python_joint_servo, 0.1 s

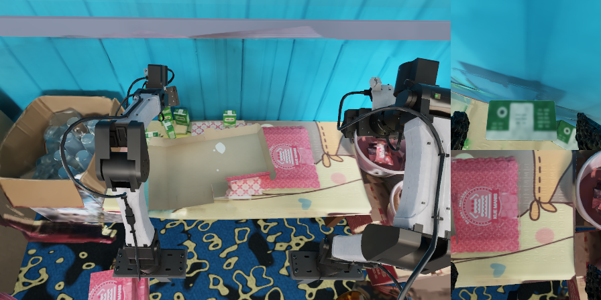R joints -14 77 99 -84 -5 -11, 277 -310 318, 47 -1 -88, -3 -100 0, 94. L joints -1 114 88 -20 -13 -12, 542 285 148, 69 20 -69, 27 -96 -1, 80. Camera -147 49 854, 55 -1 -83, 1 -100 1
right.servo_j([-0.244, 1.352, 1.734, -1.464, -0.095, -0.199])
right.gripper.move(0.094)
left.servo_j([-0.022, 1.983, 1.535, -0.341, -0.221, -0.210])
left.gripper.move(0.080)

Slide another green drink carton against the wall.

left.servo_j([-0.021, 2.015, 1.541, -0.350, -0.217, -0.211])
